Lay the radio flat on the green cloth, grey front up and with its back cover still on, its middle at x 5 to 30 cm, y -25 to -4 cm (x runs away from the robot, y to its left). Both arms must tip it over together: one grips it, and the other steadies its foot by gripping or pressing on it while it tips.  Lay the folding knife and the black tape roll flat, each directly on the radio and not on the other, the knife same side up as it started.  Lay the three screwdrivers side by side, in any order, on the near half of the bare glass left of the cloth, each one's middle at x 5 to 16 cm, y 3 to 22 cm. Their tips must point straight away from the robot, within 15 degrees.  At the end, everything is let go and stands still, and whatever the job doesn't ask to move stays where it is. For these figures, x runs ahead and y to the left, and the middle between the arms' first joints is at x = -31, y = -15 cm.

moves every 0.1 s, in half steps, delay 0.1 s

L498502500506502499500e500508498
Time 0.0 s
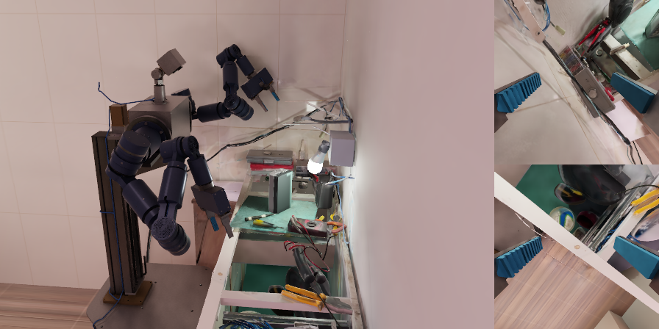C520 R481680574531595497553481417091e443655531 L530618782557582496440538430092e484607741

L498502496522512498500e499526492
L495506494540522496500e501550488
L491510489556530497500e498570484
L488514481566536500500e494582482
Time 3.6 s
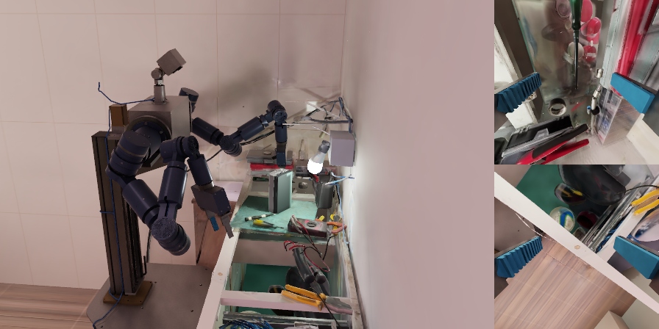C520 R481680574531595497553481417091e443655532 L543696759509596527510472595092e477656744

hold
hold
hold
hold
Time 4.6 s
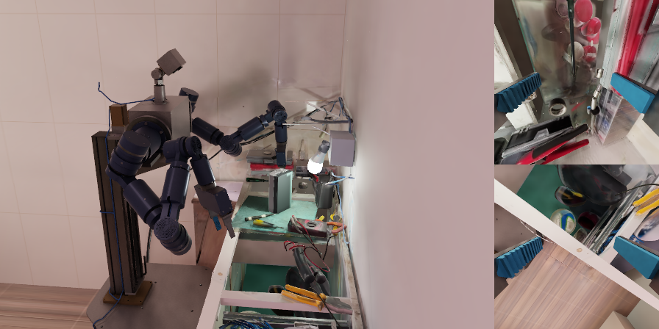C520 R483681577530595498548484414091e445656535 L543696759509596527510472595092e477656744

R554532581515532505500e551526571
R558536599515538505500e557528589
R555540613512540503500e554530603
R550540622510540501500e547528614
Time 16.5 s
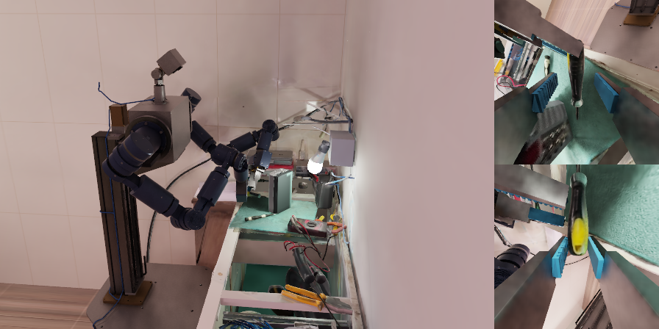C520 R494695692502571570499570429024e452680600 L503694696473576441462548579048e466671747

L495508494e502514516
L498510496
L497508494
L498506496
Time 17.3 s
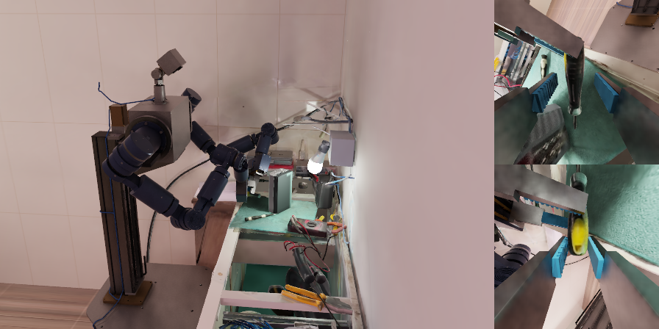C520 R494695692502571570499570429024e452680600 L502697694473576441460547579048e464674748

L500504498
L500504498
L500504498
L500504498
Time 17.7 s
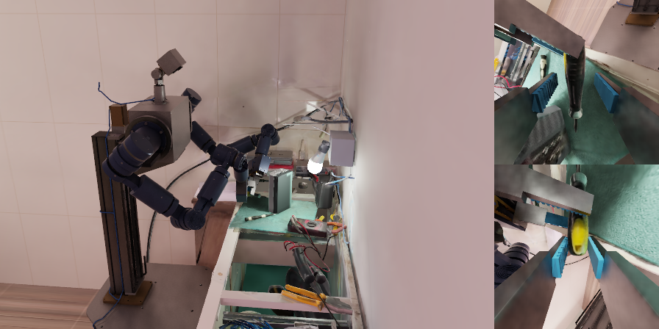C520 R494695692502571570499570429024e452680600 L502698694473576441461548579048e465675750

L500504498
L498504498
L498504496e503506514
L500504496e506506516
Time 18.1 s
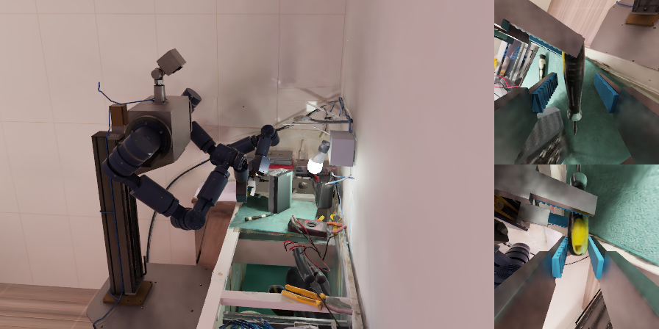C520 R494695692502571570499570429024e452680600 L501699693473576441461548579048e465675751

L502504500
L500504498
L500504496
hold
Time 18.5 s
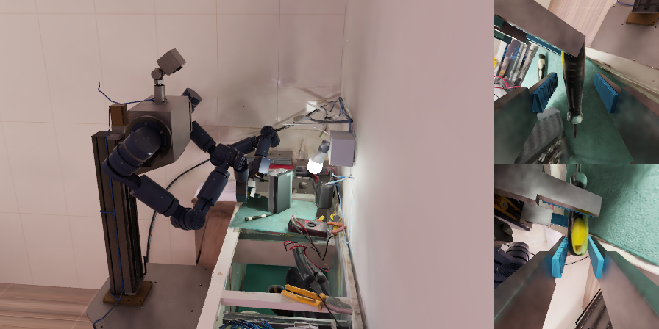C520 R494695692502571570499570429024e452680600 L501700693473576441461548579048e465676752

hold
hold
hold
L500500500500498500460
L500500500500498500460
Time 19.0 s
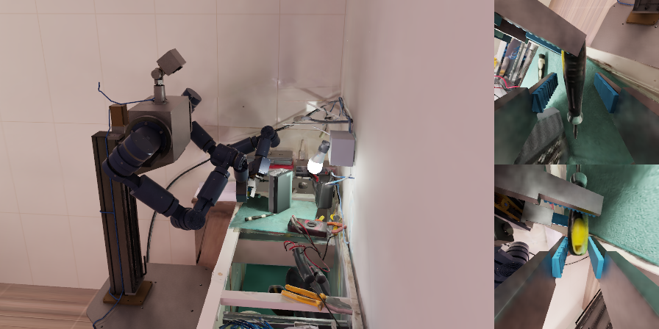C520 R494695692502571570499570429024e452680600 L501700692473576441460548579030e465676752

L500500500500500500470
L500500502502500500478
L500500500502500500478
L500500500500500500478
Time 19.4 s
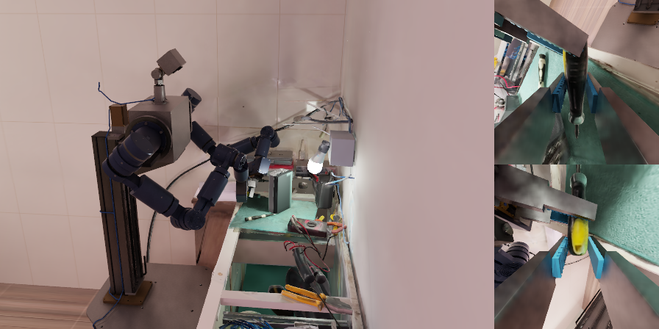C520 R494695692502571570499570429024e452680600 L501700692474576441460548578022e465676752

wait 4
R500500500500500500527
R500500500500500500527
R502500500500500500517
hold
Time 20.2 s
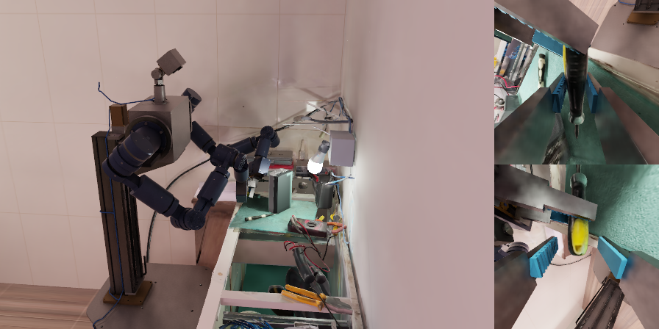C520 R494695692502571570499570429051e452680600 L501700692474576441460548578022e465676752

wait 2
R499492494
R499484488
R499482486
R501482488
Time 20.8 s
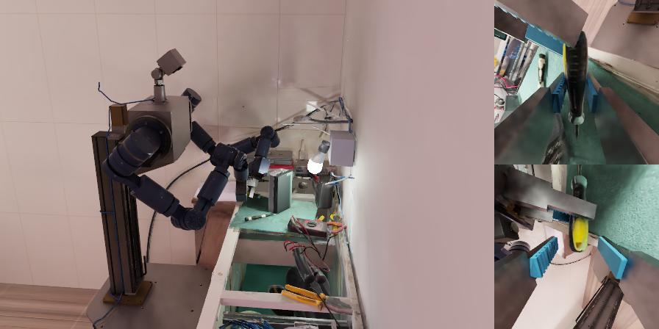C520 R494693690502571570499570429051e453679599 L501700692474576441460548578022e465676752

R501484488
R499482488
R501482488
R501482486
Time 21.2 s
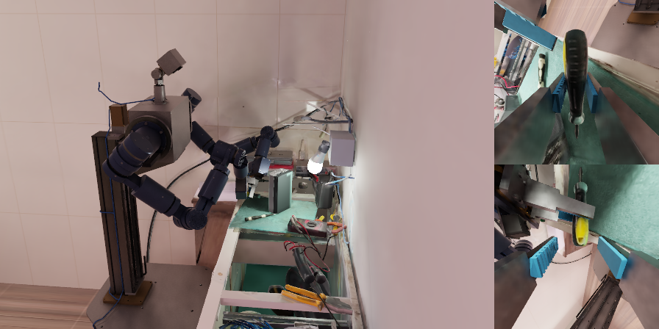C520 R494689688502571570499570429051e454678598 L501700692474576441460548578022e465676752

R499482486
R499484488
R501492494
hold
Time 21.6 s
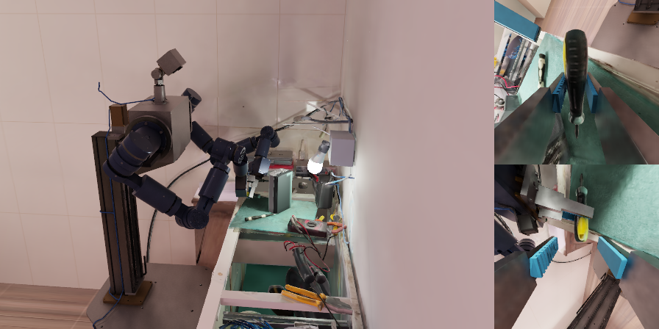C520 R494686685502571570499570429051e455677597 L501700692474576441460548578022e465676752

hold
hold
L502502502e500500500
L511506509504502496490e502496498
L522508518507504489490e505492493
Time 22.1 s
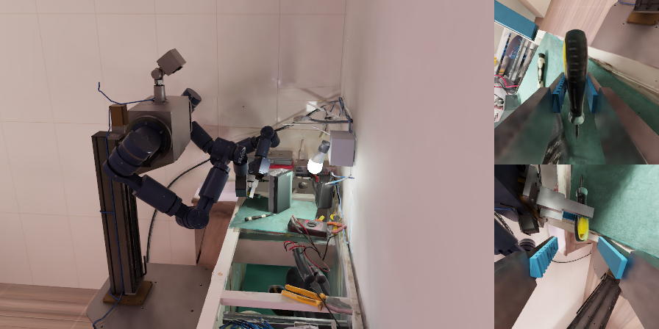C520 R494686685502571570499570429051e456677597 L502700693474577441461547579022e465676752

L531510525511504487490e507488491
L535514533513506485490e511484491
L540514542516510482490e511482489
L541514552519510484490e515478487
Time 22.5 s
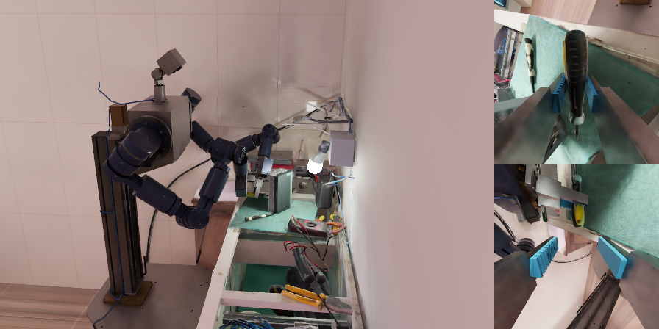C520 R494686685502571570499570429051e456677597 L509703699480584449470544585022e466673750

L540510558521512484490e513476487
L538508563523514486490e513476487
L533506567523516488490e513474487
L527502570523516490490e511474487
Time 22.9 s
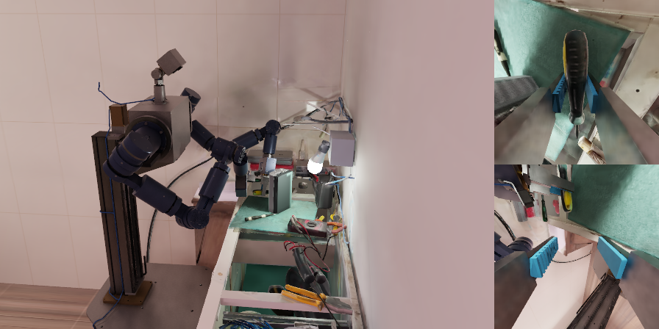C520 R494686685502571570499570429051e456677597 L517706713486593466484532593022e469668747

L519500569523516494490e511474487
L513496567522516498490e511474487
L508494564520514500490e511476489
L504492558518514500490e507480491
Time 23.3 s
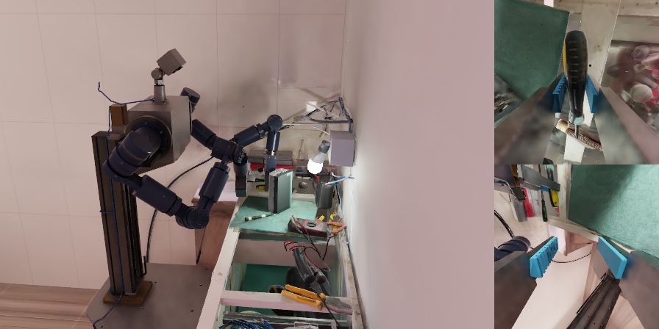C520 R494686685502571570499570429051e456677597 L521706728486598484498516599022e472663744

L499490550514514503490e507482491
L498492540512510503490e505484493
L499494528508506503490e503488494
L498496516504504502490e502492496
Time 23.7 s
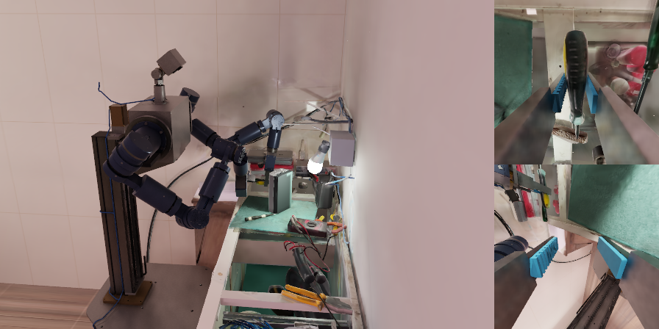C520 R494686685502571570499570429051e456677597 L521704738483599496508505600022e473659743

L499498506e500498500
hold
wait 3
R500498500501530528500
R500498500501558556500
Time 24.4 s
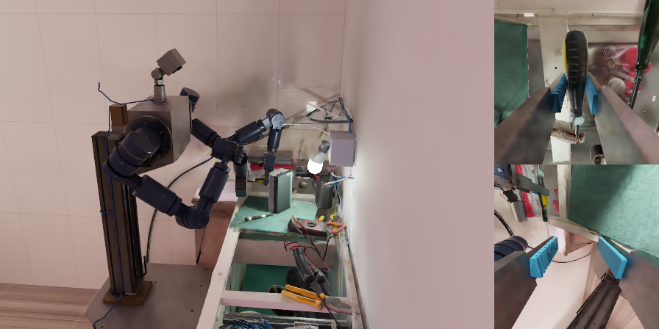C520 R494686685502571570492570429051e455677598 L521704739483599497509504600022e473659742

R498500502504562560500
R498500500502562560500
R498500500502562560500
R500500502504562560500
